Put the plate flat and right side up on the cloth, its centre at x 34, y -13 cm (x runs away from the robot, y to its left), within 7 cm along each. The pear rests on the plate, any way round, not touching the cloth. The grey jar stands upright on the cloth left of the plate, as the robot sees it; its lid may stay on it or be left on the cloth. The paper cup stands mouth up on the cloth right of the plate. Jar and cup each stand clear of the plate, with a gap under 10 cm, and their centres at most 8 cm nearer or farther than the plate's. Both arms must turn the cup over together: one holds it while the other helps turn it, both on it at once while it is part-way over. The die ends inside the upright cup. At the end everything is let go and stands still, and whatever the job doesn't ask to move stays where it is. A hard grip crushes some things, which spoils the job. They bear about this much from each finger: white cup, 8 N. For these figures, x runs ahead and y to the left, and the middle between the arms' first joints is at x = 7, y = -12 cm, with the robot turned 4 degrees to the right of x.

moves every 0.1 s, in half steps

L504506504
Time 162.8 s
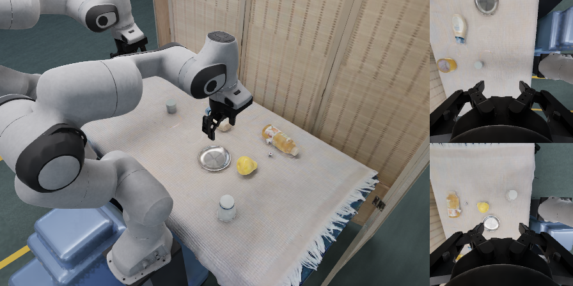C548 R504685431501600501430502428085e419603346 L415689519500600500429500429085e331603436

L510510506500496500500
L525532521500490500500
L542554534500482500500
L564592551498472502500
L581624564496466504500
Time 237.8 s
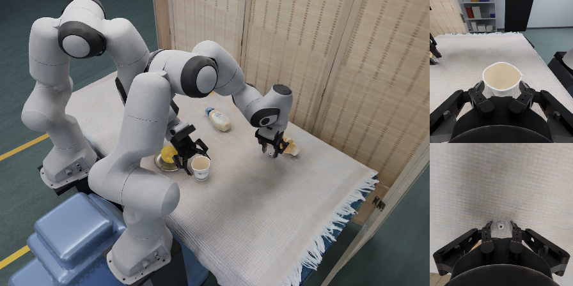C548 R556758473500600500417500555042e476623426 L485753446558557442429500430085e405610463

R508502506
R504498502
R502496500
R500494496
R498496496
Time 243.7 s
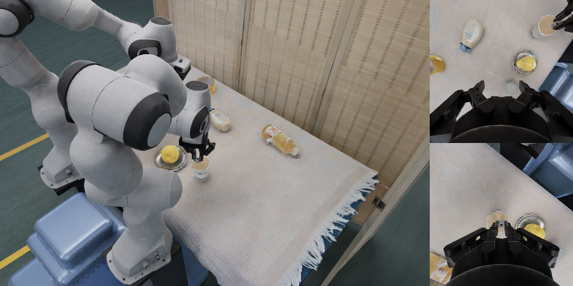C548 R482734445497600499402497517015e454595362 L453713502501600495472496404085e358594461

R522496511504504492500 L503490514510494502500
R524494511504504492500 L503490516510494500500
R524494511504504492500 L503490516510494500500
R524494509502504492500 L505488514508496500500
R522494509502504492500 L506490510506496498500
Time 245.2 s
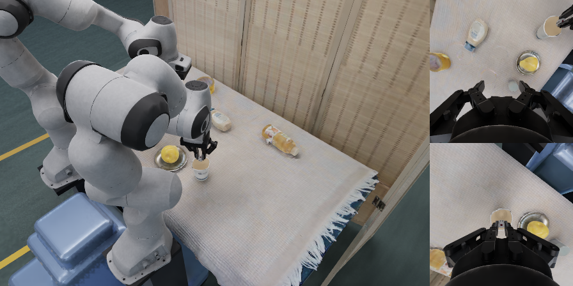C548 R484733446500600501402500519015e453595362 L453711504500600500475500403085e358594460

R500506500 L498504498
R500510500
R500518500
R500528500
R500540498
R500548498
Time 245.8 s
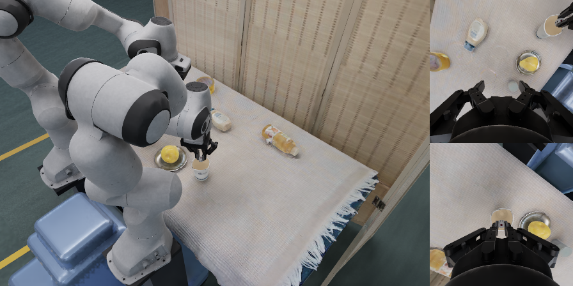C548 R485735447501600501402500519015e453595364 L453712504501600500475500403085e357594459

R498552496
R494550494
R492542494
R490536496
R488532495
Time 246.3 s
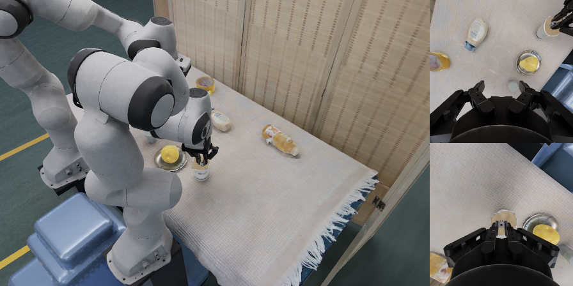C548 R486741446502600500402502519015e454595373 L453712504501600500475500403085e357594459

R488528495
R488526495
R488526495
R488524495
R488522495
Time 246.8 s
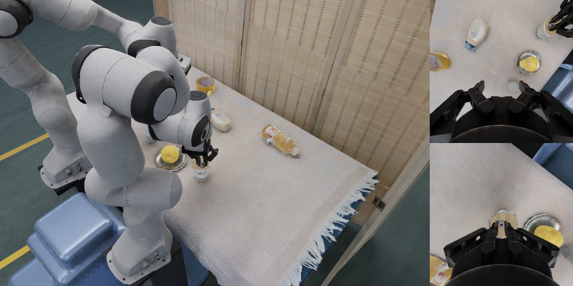C548 R486744447502600500402502519015e455595377 L453712504501600500475500403085e357594459

R488518493
R490514494
R490512494
R490510496
R490510496
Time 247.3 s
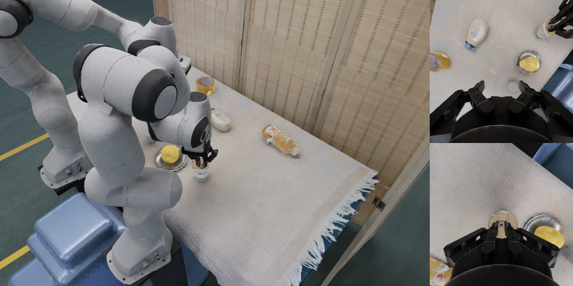C548 R485745446502600500402501519015e455595378 L453712504501600500475500403085e357594459

R490510496
R494508496
R496504498
hold
hold
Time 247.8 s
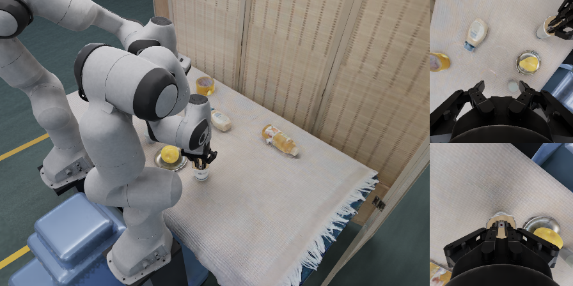C548 R484746446500600500402500519015e455595379 L453712504501600500475500403085e357594459

hold
R502498500500500500504
hold
hold
R502498500
R502494500
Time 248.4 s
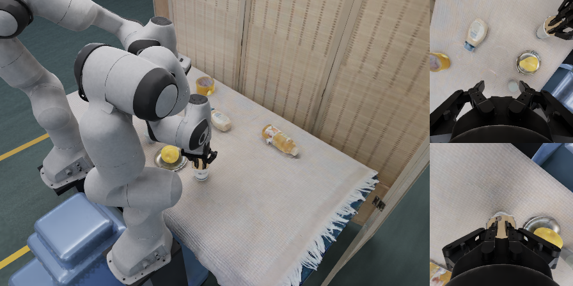C548 R484746446500600500402500519019e455595379 L453712504501600500475500403085e357594459

R500488500
R500474500
R500460500
R500440500
R502422500
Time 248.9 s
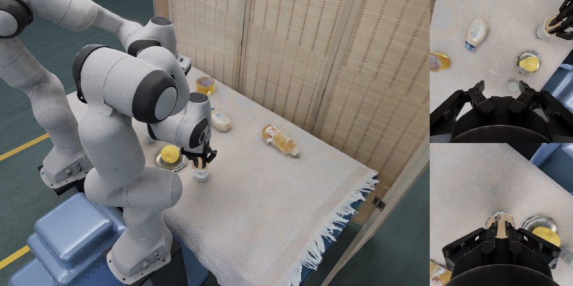C548 R484745446499600500402499519019e455595377 L453712504501600500475500403085e357594459

R504420500
R508424498
R508444494
R510462490500502494500
R511474488498502494500
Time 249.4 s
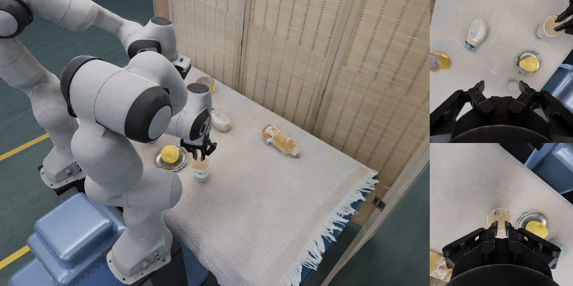C548 R483735448497600502402497518019e453595366 L453712504501600500475500403085e357594459

R511482486496502494500
R509484486496502494500
R509484486496502494500
R508484490498502494500
R504486494
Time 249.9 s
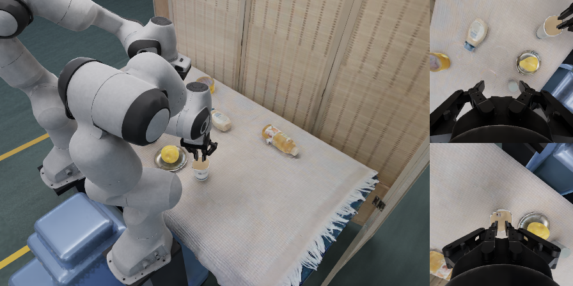C548 R484734446499600500402499519019e453595364 L453712504501600500475500403085e357594459

R502490498
R498496498
R496502498
R496506498
R496508498
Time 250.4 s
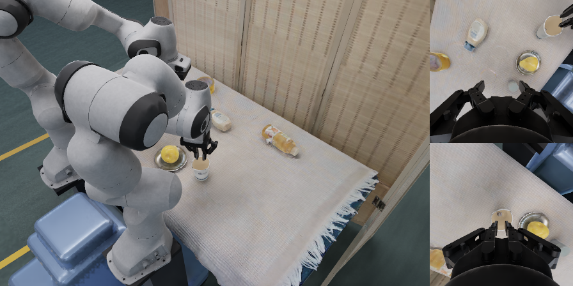C548 R484733446500600501402500519019e452595362 L453712504501600500475500403085e357594459

R498506498
R500504500
hold
R502502504
R502502504
R502502504
R502494506500500500540
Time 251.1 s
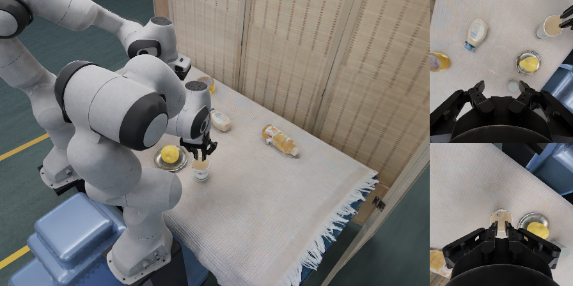C548 R484733446500600500402500519020e452595361 L453712504501600500475500403085e357594459

R502486510500500500540
R505460520500500500540
R507436530500500500540
R508416538500502500540
R508404542500502502528
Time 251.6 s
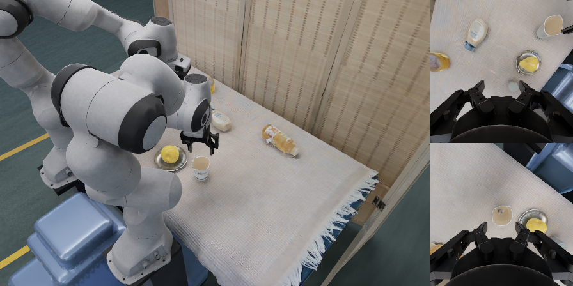C548 R485727449502600501402502518075e451596359 L453712504501600500475500403085e357594459

R502418534500502504516
R497436526
R491462516500502506500
R486480509500502508500
R484488507498502508500
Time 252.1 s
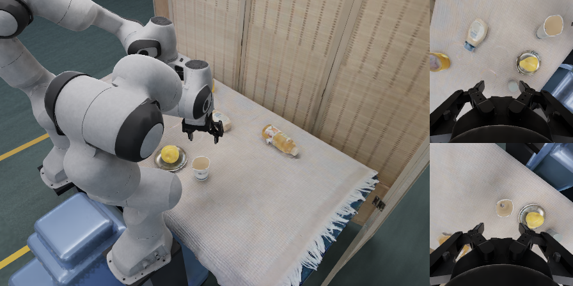C548 R488718452503600501402503518085e450596355 L453712504501600500475500403085e357594459

R484490505498502508500
R484490505498502508500
R484490507498502508500
R488490507500502506500
R492492508
R494496504
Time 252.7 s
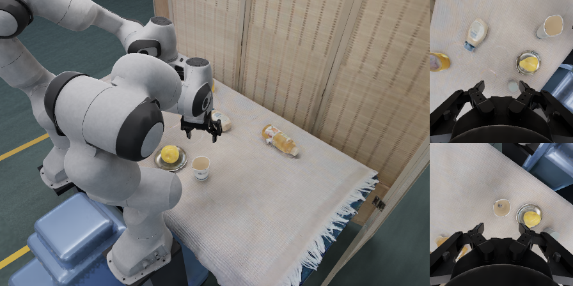C548 R486717453501600501402501520085e450596355 L453712504501600500475500403085e357594459

hold
hold
hold
hold
hold
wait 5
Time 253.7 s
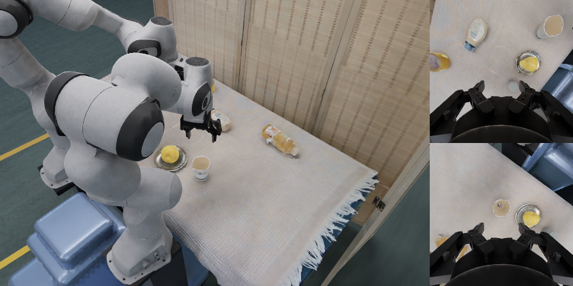C548 R485717453500600500402500520085e450596355 L453712504501600500475500403085e357594459

hold
hold
hold
hold
hold
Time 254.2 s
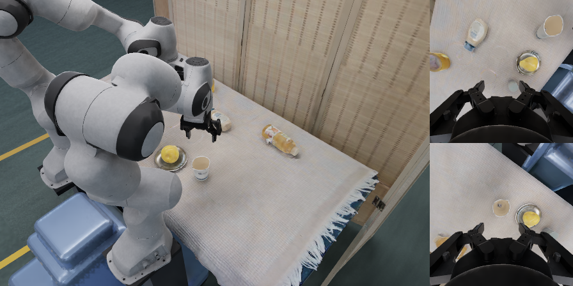C548 R485717453500600500402500519085e450596355 L453712504501600500475500403085e357594459

done
